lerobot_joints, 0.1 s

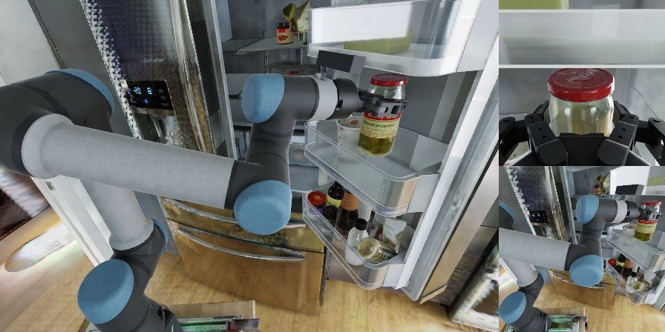R joints -256 -90 106 -182 -63 -7, 386 -538 783, 65 -73 -22, -75 -66 0, 69. Camera -167 -458 968, 77 33 -54, 34 -94 -9
{"j1.pos": -256.2, "j2.pos": -89.7, "j3.pos": 106.0, "j4.pos": -182.0, "j5.pos": -63.1, "j6.pos": -6.5, "grip.pos": 81}

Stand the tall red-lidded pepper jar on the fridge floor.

{"j1.pos": -256.2, "j2.pos": -90.4, "j3.pos": 104.7, "j4.pos": -180.5, "j5.pos": -63.1, "j6.pos": -6.5, "grip.pos": 34}
